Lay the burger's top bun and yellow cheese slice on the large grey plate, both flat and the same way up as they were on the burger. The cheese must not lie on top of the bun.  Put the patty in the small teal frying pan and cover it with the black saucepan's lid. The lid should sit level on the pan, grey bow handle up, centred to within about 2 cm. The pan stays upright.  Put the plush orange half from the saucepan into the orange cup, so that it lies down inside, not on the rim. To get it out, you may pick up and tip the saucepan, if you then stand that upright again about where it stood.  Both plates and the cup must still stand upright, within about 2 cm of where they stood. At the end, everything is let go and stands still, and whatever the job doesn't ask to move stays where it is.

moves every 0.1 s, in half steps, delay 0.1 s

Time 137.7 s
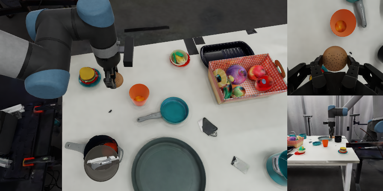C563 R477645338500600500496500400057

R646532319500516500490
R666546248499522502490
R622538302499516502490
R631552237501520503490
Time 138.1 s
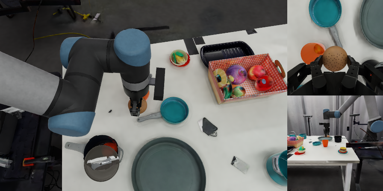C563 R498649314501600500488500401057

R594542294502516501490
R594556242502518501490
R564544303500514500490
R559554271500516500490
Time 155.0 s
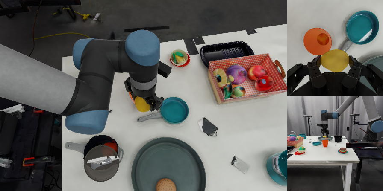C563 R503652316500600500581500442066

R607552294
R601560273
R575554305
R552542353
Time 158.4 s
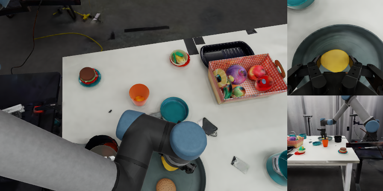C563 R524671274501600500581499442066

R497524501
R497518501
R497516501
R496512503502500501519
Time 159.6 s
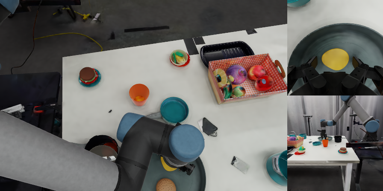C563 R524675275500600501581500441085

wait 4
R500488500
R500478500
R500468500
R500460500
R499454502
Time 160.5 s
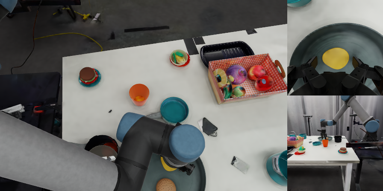C563 R523674274500600501581501442085

R499452502
R498452504
R498452504
R497452505
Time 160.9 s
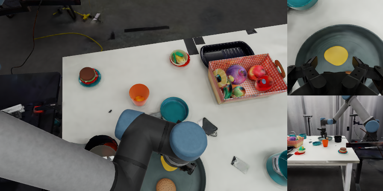C563 R523669275500600501581501442085

R496452507
R494452511
R494454512
R491454513
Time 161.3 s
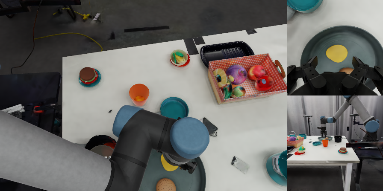C563 R522664275500600501581501442085

R491454513
R492464511
R495474509
R497484505
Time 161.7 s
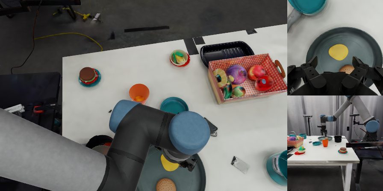C563 R521659276500600501581501442085

R500490504
R500492504
R501494503
R501494503
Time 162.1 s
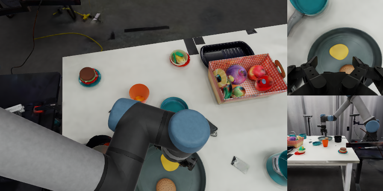C563 R521658277500600501581501442085

R499496502
hold
hold
hold
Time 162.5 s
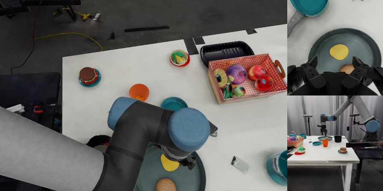C563 R521657277500600501581500442085

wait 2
R492500528498496499500
R466496604498484499500
R417490711498466499500
R419490697500468500500
R360488777500452500500
R383492714500462500500
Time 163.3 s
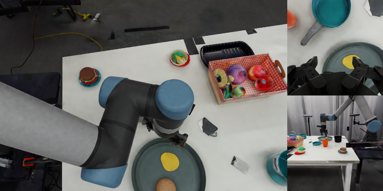C563 R514656295500600500587500450085

R312492774500448500500
R346494708500460500500
R272496751500446500500
R317498686500458500500
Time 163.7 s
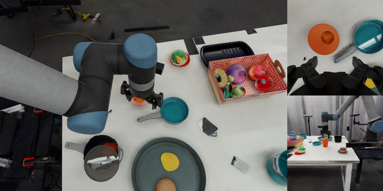C563 R496655325500600500594500467085

R250502706500446500500
R305502649500458500500
R259506650500452500500
R319504604500464500500
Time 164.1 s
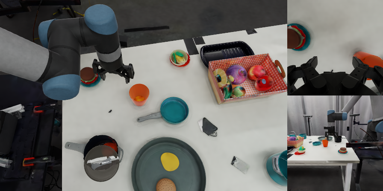C563 R470655349500600500599500486085

R303506596500462500500
R332506570501468498500
R376506548501476498500
R419504530501484498500
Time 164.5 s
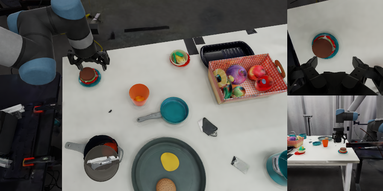C563 R447656361500600500600500502085

R456502515500492500500
R480500508
R491500504
hold
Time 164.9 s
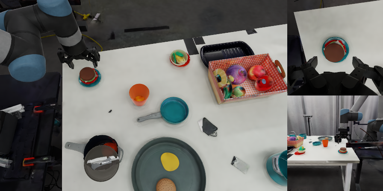C563 R439656363500600500600500507085

hold
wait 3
R500510500
R500520500
R500530500
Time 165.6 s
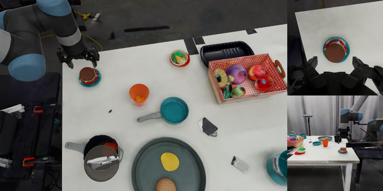C563 R439657364500600500600500507085

R500538500
R500542500
R500544500
R500544500
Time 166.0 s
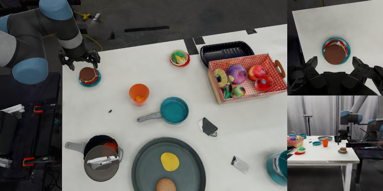C563 R439660364500600500600500507085

R500544500
R500538500
R500532500
R500524500
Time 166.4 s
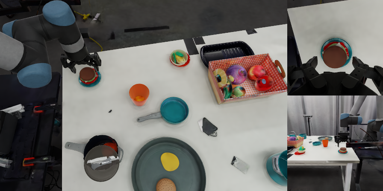C563 R439665364500600500600500507085

R500518500
R500512500
R500510500
R500506500
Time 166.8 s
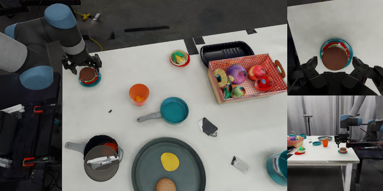C563 R439667364500600500600500507085

R500506500
R500504500500500500460
R500504500500500500460
R500502500500500500460
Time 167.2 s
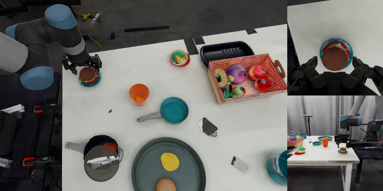C563 R439668364500600500600500507085

hold
R500500500500500500460
R498498499500500500460
R498496499500500500460
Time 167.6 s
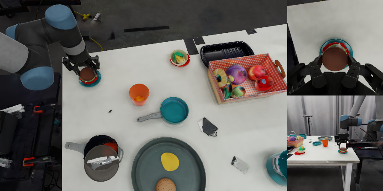C563 R439668364500600500600500507060

R498498499500500500460
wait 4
R500488500
R502478501
R502468501
R504462500
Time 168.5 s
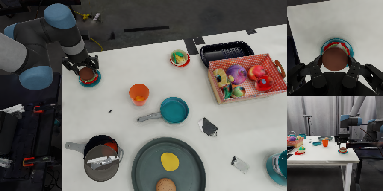C563 R438667363500600500600500507060

R504460500
R507458499
R510458498
R512456499
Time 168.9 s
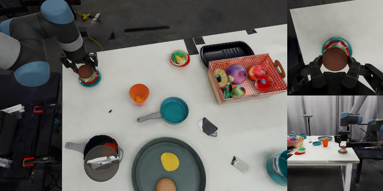C563 R438662363499600500600501507060

R513456498
R515456497
R516458495
R519458494
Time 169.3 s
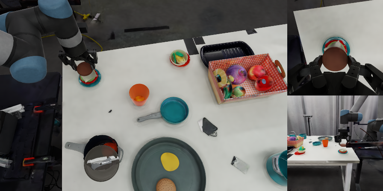C563 R439657363499600500600501507060

R516468495
R513478498
R510486498
R507492499
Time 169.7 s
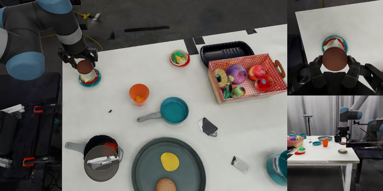C563 R440653362499600500600501507060

R507496499
R506496501
R506498501
R504498500
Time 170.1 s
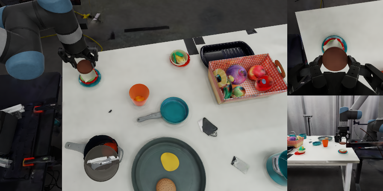C563 R441653362500600500600500507060

hold
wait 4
R512500499
R549496496500506500490
R605492489500516500490
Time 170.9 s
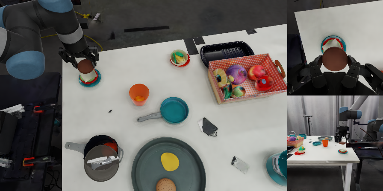C563 R442652362500600500600500507060

R670488476500526500490
R732486454500536500490
R696490458500530500490
R728492434500536500490
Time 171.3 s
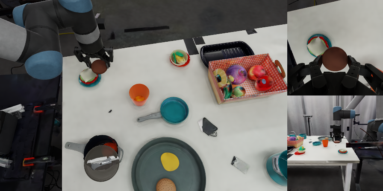C563 R459651360500600500600500498060

R753496409500542500490
R706498421500534500490
R729502394499538502490
R735506370499540502490
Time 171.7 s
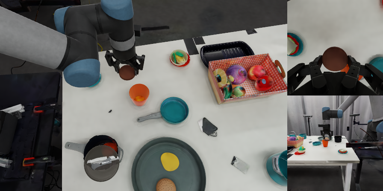C563 R487650352501600500598499483060

R685508392499532502490
R688512373500536500490
R675514368500534500490
R661516370500532500490
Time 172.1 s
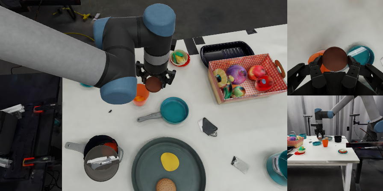C563 R512650338500600500595500469060

R628514389500526500490
R585512423502518501490
R550510452501512503490
R525508475501506503490
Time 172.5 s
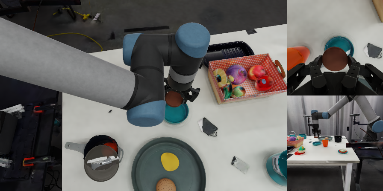C563 R529651324501600500591499458060

R511506488
R505506496
R501506498
R500506500
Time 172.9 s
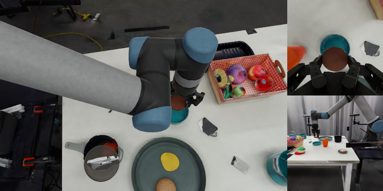C563 R531651322500600500590500457060

R499504502
hold
hold
hold
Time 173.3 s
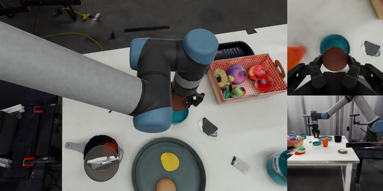C563 R531652322499600500590501456060

hold
R501508503
R500518504
R502528505
R502536505
R500542504
R500544504
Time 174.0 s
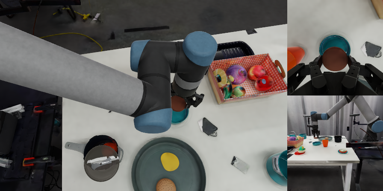C563 R531655322500600500590500456060

R498546504
R498546504
R499546502
R499546502
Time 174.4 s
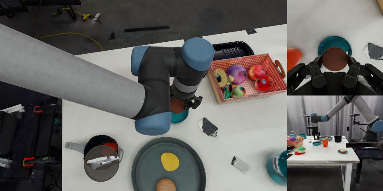C563 R531660323500600500590500456060

R499546502
R499546502
R496546503
R496546503
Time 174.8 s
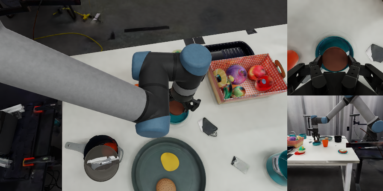C563 R532665323500600500590500456060

R496546503
R497546501
R499538502
R499532502
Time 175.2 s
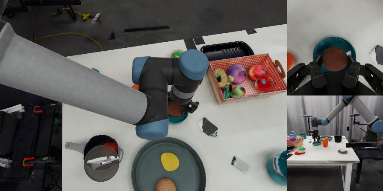C563 R531670323500600500590500456060

R499524502
R497518501
R497512501
R497508501
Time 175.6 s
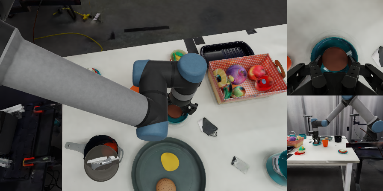C563 R531673323500600500590500456060

R497506501500500500514
R497504501500500500512
R499504502500500500512
R499502502500500500512
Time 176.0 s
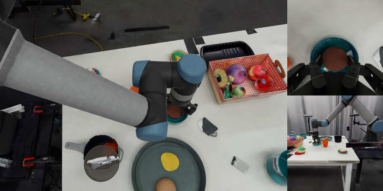C563 R531674323500600500590500456061

R499502502500500500511
hold
hold
hold
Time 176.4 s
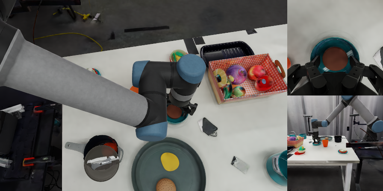C563 R531674323500600500590500456072

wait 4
R501488498
R501478498
R499468497
R499458497
R498454495
R497452494
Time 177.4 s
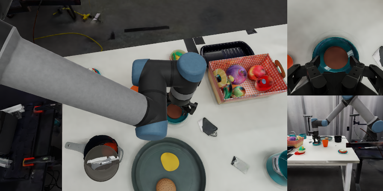C563 R531672323499600500590501456072

R496452491499500497462
R492452489499500497462
R494462490499500497462
R496472491
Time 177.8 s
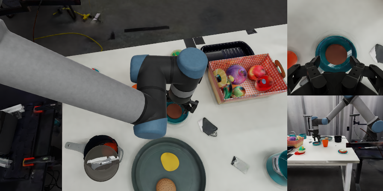C563 R530667323500600500590500456066

R497480494500500500474
R498486495500500500489
R500490496
R502494496
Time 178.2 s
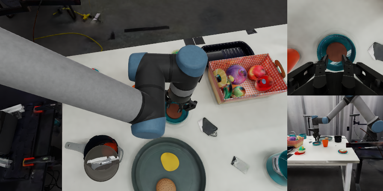C563 R530665322500600500590500456034

hold
hold
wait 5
R499504502
R499504502
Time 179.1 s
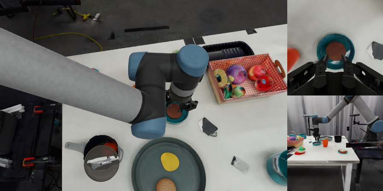C563 R530664321500600500590500456034

R499504502
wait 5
R489492478502504501500
R460474425504518505500
R415448352509538509500
R355422280515560515500
R369430310513552514500
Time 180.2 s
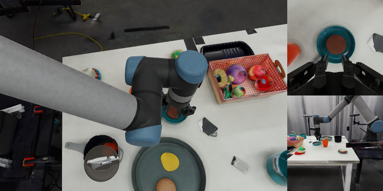C563 R526662314498600502587502450034

R320420287518566516500
R360440345514550512500
R312432334520564513500
R277432339522574514500
